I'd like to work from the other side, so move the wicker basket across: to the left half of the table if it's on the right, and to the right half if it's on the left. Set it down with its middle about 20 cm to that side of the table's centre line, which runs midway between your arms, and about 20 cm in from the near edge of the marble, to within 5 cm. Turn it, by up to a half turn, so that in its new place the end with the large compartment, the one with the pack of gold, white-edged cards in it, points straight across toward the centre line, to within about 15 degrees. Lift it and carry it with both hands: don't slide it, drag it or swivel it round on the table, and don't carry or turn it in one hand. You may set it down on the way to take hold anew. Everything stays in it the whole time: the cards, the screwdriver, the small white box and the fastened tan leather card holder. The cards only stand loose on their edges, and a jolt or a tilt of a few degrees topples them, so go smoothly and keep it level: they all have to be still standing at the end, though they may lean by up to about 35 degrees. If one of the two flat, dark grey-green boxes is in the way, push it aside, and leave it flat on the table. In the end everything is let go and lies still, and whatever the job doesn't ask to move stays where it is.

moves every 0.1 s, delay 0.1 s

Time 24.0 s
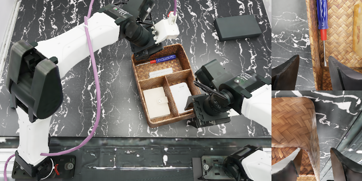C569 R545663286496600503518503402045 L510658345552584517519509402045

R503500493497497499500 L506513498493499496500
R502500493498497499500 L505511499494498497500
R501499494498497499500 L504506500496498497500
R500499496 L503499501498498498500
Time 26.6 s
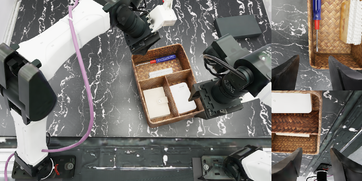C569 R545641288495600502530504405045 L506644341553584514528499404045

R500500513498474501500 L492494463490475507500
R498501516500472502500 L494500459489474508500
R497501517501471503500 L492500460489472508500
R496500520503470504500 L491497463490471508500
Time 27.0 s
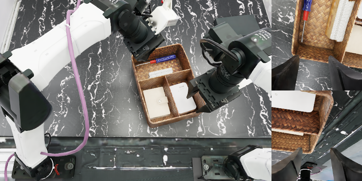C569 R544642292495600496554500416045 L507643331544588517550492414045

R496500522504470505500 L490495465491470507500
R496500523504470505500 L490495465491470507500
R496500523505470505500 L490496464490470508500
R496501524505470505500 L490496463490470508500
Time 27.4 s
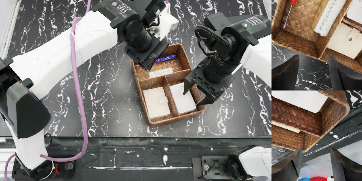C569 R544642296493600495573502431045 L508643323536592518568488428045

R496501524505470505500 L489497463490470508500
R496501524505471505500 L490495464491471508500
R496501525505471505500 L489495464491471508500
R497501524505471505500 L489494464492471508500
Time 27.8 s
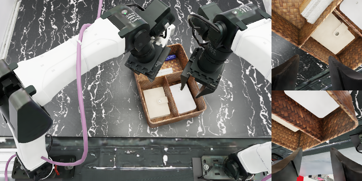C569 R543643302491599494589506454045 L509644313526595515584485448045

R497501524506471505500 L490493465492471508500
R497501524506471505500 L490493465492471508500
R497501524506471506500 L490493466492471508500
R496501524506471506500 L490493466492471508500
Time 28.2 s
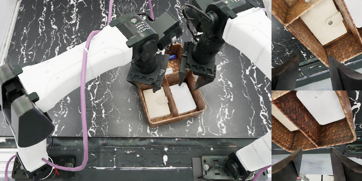C569 R541643309488599494598511484045 L510644302516598510596486476045

R496502524506471506500 L491493467492471509500
R497502524506471506500 L491493466492471509500
R497502524506471506500 L491497468493473509500
R497501523505471506500 L491502470493474509500
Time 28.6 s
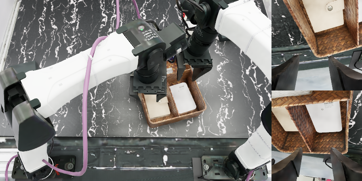C569 R540644314486599494599515508045 L512643294510599505599490499045

R497501522505471506500 L489506474494479508500
R497501521505471506500 L488510477494482508500
R497501519505471505500 L486512481495488507500
R497501519505471505500 L488509486497492505500
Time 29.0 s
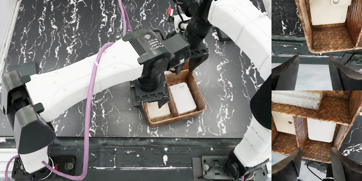C569 R539645321483598494592518535045 L513646289506600501598494518045

R497501519505471506500 L489505489498495504500
R497501519505471506500 L490501491499498503500
R496502519505471506500 L491498492
R495501519506471506500 L490498492
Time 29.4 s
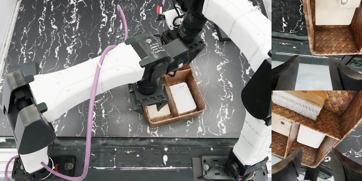C569 R538646327481598494578519559045 L512648288503600499597497524045

R495502519506471506500 L489498492
R495501519506471507500 L489498492500500503500
R495501519506471507500 L490497493
R495502519506471507500 L493495496
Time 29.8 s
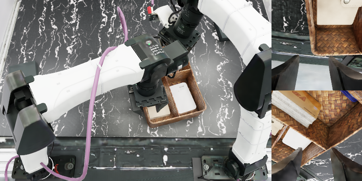C569 R537647333478597494559518579045 L511648287503600498597498524045

R495502518506471507500 L495496498
R495502519506471507500 L496499499
R495502519506471507500 L496502500
R495502520506471507500 L497502500
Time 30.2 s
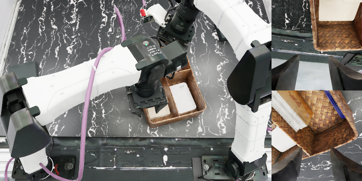C569 R536648339475597493534515593045 L511647286503600499597497524045

R496502519506472507500 L498502501
R496501518506473507500 L499502501
R498501513504480506500 L500502501
R498500511504482506500 L500502501
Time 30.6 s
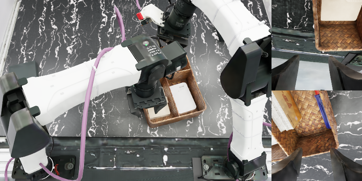C569 R534648346473596492508510599045 L510647286502600499597498524045

R498501510503484505500 L500502501
R498501510503485505500
R498501508502488505500
R499501507502489505500
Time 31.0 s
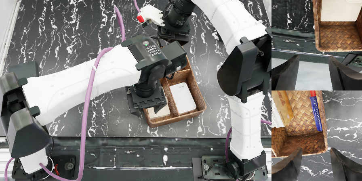C569 R533649349472596492492506599045 L510647286502600499597498524045

R499501508502489505500
R499500508502490505500
R498501507502492504500
R499501504501493504500
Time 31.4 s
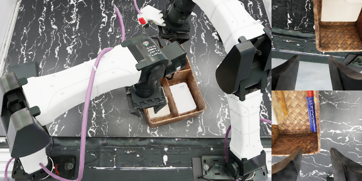C569 R533649351471595492481503598045 L510647286502600499597498524045

R499500503500496504500
R499500502500498504500
R500500502499499503500
R500501501499500503500
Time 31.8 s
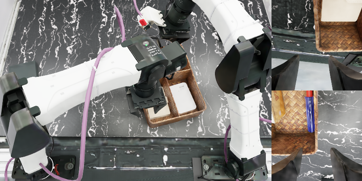C569 R533649352470595491476501597045 L510647286502600499597498524045

R500500501499501503500
hold
hold
hold
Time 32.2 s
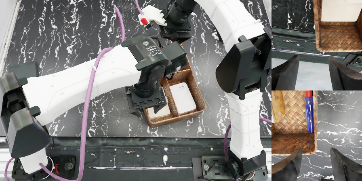C569 R533649352468594491477502597045 L510647286502600499597498524045

hold
hold
hold
hold
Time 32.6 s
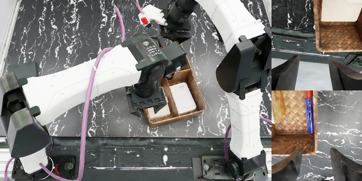C569 R533649352467594491477502597045 L510647286502600499597498524045

R500505500 L500504500
R500508499 L500508500
R500517498 L501517500
R499520498 L502522501500500498500
R498514500 L503520502
R497506503504500501500 L504517503501501497500
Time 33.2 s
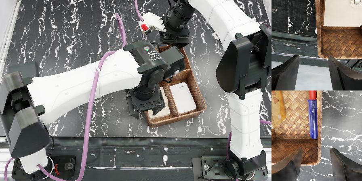C569 R534658350469594486477507597045 L509654285500600498597501524045

R496500504506500502500 L507511504502501496500
R497498503505500502500 L506510503502501496500
R498498501505500501500 L505509503501501496500
R497494502505500501500 L503508502501501497500
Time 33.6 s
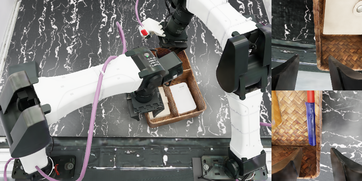C569 R533663351469594486477507597045 L509658285502600499597499524045

R497492501505500501500 L503505503501501497500
R498491501505501501500 L503504502501501497500
R499492501504501501500 L503504502
R499491500504501501500 L503504501
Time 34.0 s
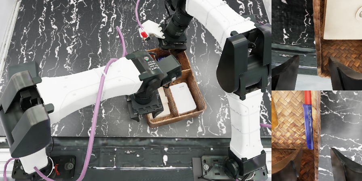C569 R533666351469594487477506597045 L510661285502600499597498524045

R498488501504501501500 L502501501
R498488500504501501500 L502499502
R499486500504501501500 L502498502
R499486499504501501500 L501497501
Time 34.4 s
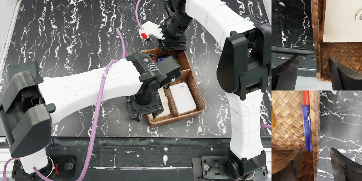C569 R533666352469594488477505597045 L510662286503600499597497524045

R499485499503501501500 L501497501
R499484499503501501500 L501497501
R499484500503501501500 L501497501
R499489499 L501497500
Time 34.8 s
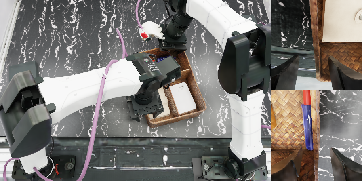C569 R533665352468594489477503597045 L510662286503600500597497524045

R500496499 L501498500
R500503498 L501498500
R500506498 L501498500
R500506498 L501498499
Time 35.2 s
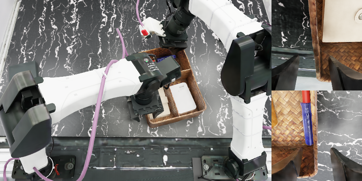C569 R533661352467594492478500598045 L510662286503600500597497523045

R500506498 L501498500
R500506498 L501498500
R500505498 L500498500
R500505498 L500498500
R500505498 L500498500
R500505499 L500498500
R501505499
R501504499
R501504500
R501502500500500499489 L501498501500500499490
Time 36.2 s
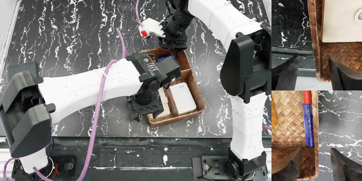C569 R533662351467594491478501598045 L510662286503600500597497523045

R500501500500500499489 L503498501500500499490
R500500501500500500482 L504499501500500500482
R500500501500500500489 L505499501500500500489
R501500502500500500492 L505499501500500500492
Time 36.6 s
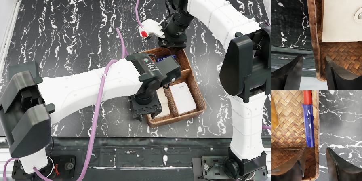C569 R533663351467594490478502597029 L510661286504600500597497523030

R500499502 L505499503
R500497502 L505499503
R500497503 L504500503
R500496503 L503501502
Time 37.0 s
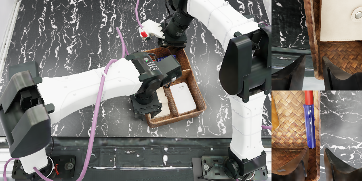C569 R533663351468594489478503597025 L511660286505600501597495523026

R500496503 L500503500
R500497503 L499505499
R500496503 L498505499
R500497503 L498505499
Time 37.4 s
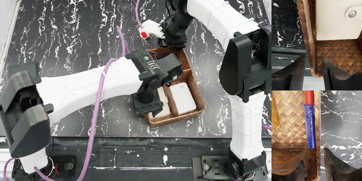C569 R533663351468594489478503597025 L512660287506600501597494523026

R499496503 L498503499
R499497503
R500498502
hold
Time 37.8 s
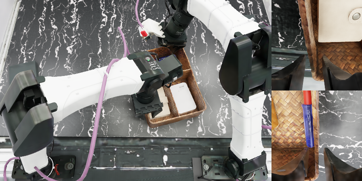C569 R533663352467594490478502597025 L511661286504600500597496523026

hold
hold
R500500500500500500489 L500499500500500499488
R500499500500500500489 L500499500500500499488
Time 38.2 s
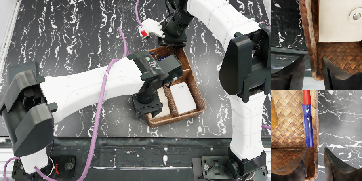C569 R533663352467594491478502597023 L511661286504600500597496523024

R500500500500500500487 L500499500500500499487
R500500499500500500495 L501499499500500499495
R500500499500500500495 L501499499500500499495
hold
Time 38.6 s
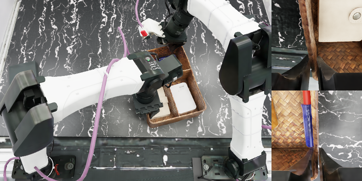C569 R533663352467594491478502597009 L511661286504600500597496523010

L500500500
hold
hold
hold
R500500500500500500494 L499500499500500500493
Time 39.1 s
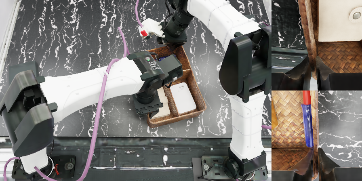C569 R533663352467594491478502597006 L511661286504600500597496523007

R500500500500500500494 L499500500500500500493
hold
R500499500 L499498500
R500495499 L500496499501501500500
